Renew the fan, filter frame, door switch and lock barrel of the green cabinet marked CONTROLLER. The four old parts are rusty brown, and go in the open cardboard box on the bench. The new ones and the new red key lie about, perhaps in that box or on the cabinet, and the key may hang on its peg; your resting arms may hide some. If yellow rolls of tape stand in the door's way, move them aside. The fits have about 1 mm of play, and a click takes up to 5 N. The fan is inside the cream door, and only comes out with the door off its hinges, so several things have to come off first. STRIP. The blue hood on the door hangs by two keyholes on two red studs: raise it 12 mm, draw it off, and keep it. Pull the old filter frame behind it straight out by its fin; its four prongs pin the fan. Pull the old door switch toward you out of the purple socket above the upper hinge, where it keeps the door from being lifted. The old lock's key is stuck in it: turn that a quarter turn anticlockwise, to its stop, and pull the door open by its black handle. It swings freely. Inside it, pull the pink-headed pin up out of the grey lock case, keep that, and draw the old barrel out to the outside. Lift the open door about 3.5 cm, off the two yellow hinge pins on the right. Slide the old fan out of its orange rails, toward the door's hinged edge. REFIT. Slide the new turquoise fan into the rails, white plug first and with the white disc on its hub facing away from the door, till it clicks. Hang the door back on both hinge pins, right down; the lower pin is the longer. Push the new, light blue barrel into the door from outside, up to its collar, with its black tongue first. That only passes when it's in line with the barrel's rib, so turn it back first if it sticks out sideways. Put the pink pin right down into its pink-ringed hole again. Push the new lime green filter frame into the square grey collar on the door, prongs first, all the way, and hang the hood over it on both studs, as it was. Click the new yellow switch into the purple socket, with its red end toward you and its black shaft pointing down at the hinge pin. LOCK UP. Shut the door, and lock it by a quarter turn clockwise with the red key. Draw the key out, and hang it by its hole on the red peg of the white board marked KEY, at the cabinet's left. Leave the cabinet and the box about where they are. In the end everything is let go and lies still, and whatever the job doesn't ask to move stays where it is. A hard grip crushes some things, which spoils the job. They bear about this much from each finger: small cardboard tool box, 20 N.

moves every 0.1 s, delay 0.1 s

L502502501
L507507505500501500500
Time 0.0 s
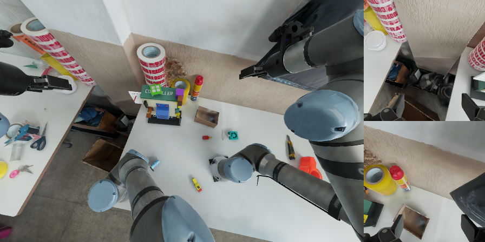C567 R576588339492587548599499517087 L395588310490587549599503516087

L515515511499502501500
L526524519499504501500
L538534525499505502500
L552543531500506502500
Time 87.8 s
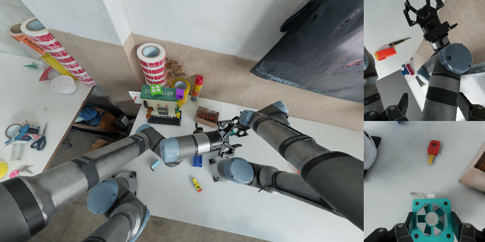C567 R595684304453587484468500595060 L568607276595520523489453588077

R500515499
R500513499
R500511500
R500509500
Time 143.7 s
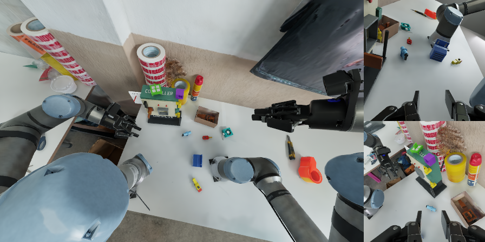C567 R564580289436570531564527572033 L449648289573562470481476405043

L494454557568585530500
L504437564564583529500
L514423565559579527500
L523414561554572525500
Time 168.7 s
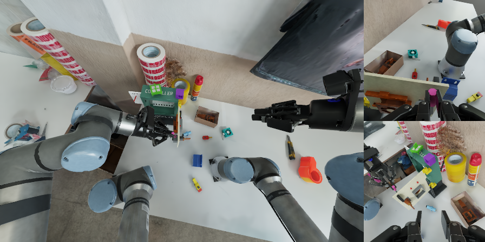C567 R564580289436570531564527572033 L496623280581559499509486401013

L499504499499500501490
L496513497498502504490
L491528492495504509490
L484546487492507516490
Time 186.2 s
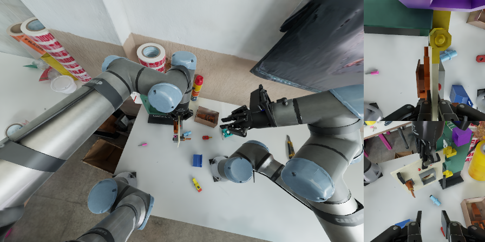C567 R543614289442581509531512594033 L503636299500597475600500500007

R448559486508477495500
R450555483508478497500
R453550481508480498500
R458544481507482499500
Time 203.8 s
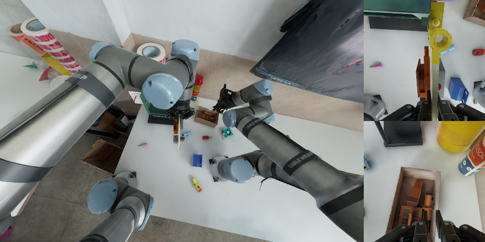C567 R563661338463592515518491598016 L503626296500597475600500500007

L500500497
L501498498
L501497498
L501496498
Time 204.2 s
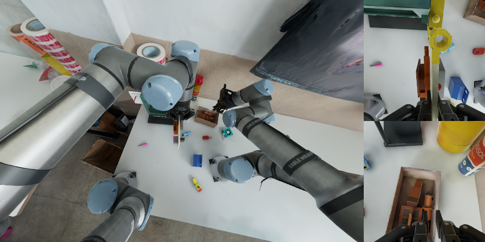C567 R563661338463592515518491598016 L503626295500597475600500500007

L500495497
L500496498
L500496499
L500498500
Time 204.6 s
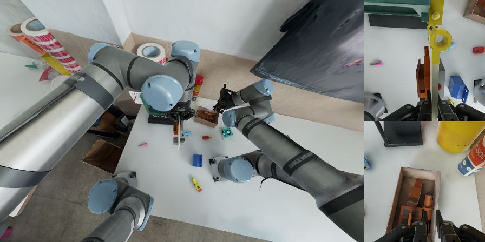C567 R563661338463592515518491598016 L503625294500597475600500500007

L501498501
hold
hold
hold
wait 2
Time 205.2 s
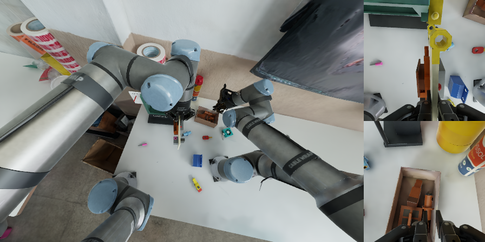C567 R563661338463592515518491598016 L503624294500597475600500500007

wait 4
L500502496501503500492
L500505486504513502492
L500510472509527505492
L500514457515543508492
L498516445521559512492
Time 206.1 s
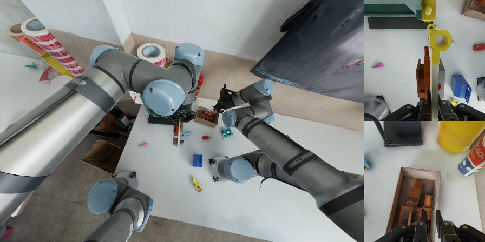C567 R563661338463592515518491598016 L503626290494598479599503487007

L497516438525571515492
L494512435529580518492
L493507436531584521492
L492501440532583522492
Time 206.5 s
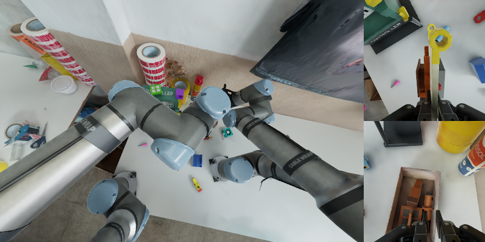C567 R563661338463592515518491598016 L503630275478597509573523436007

L491495446532577522492
L491490453530568520492
L492488461526556517492
L494489471520541513492
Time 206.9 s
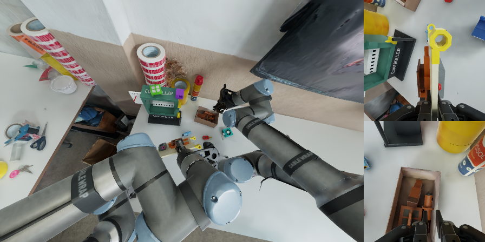C567 R563661338463592515518491598016 L501629262479586547517551416007

L495492481514527508492
L497495489508515505492
L498498495504508502492
L499499498502504501492
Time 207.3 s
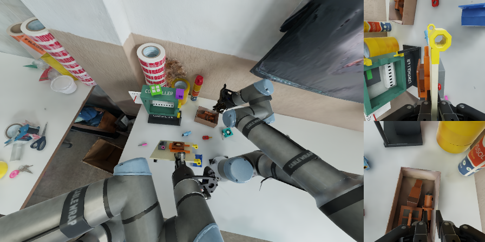C567 R563661338463592515518491598016 L500627258485578560495560420007

hold
hold
L496506495503506504492
L491516485509516512492
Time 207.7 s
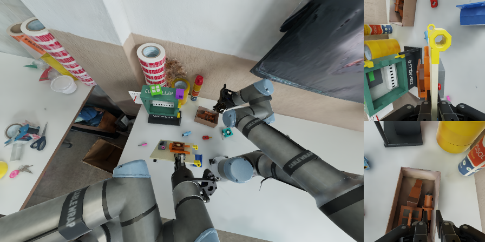C567 R563661338463592515518491598016 L500627257486578561493561421007

L488521480512521516492
L490518483510519514492
L493513488507513510492
L496507493504508506492
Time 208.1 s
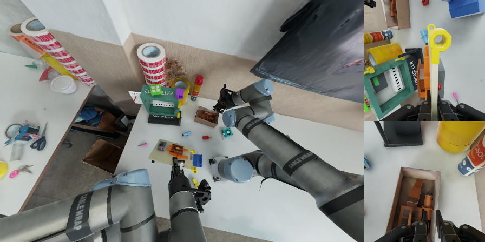C567 R563661338463592515518491598016 L498632253487571569474565429007

L498503497502504503492
L499502499
hold
hold
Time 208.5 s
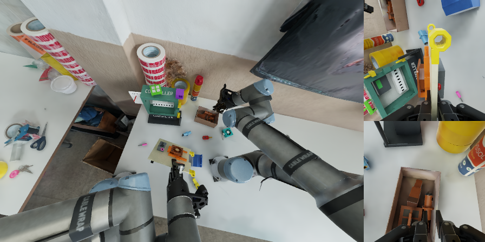C567 R563661338463592515518491598016 L497633252488569571470566431007

hold
R490497497498499502500
R465491485493497505500
R430480466485495509500
R397467441475492512500
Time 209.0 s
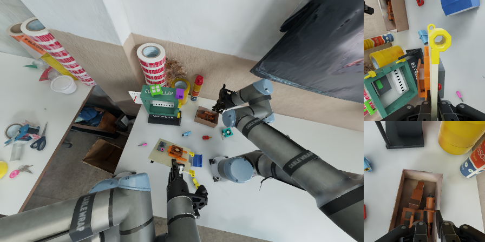C567 R559660336461591512517495598016 L497633252488569571469566431007

R410471446478493510500
R399461424471492509500
R399454405467491507500
R420461420472493505500
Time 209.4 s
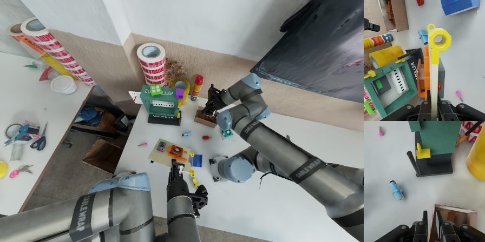C567 R535652321453588489510518598016 L497633252488569571470566431007

R425456408470492502500
R438457410471493500500
R452463421476494498500
R467473443483495498500
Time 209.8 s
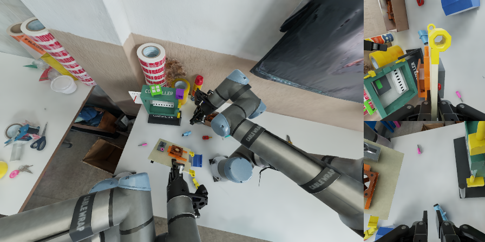C567 R517642299453581465504541591016 L497633252488569571470565431007

R481482464489497498500
R490490481494498499500
R496495491
R498497496
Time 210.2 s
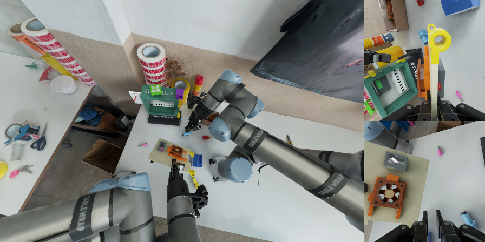C567 R513638290455578457502549587016 L497633252488569571470565431007

R499498498
hold
hold
hold
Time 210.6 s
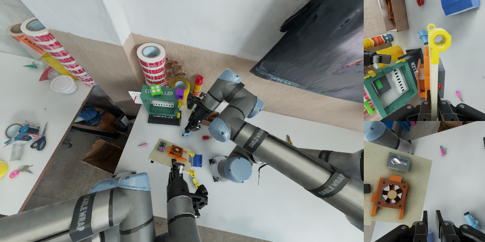C567 R512638289456578456502550586016 L497633252488569571470565431007

R489496492494500497500
R463487471479499490500
R439479450466498482500
R433477444462498479500
R446481455470499482500
R464488469480499487500
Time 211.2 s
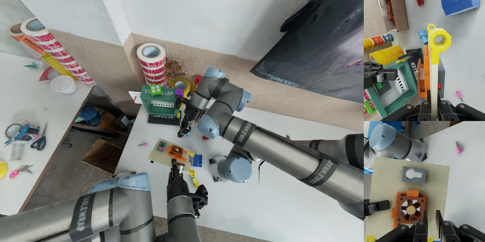C567 R499633278466569436509570571016 L497633252488569571470566431007

R480494483489500493500
R491498492495500496500
R496499496
R498500499
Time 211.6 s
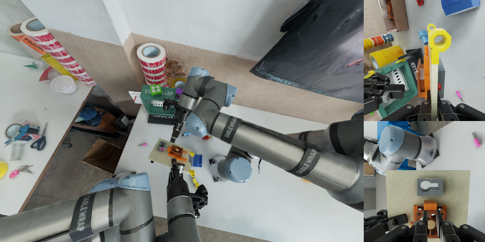C567 R495631274471565430513575565016 L497633252488569571470566431007

hold
hold
hold
hold
